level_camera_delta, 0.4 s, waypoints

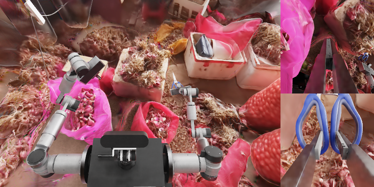R 352 1207 747, 10 81 58, 97 -20 13, 21. L -243 849 607, 15 94 32, 70 -33 64, 0. Camera 1437, 2 86 50, 100 -2 0

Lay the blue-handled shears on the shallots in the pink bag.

R436357474524486482479 L501502500500500500500
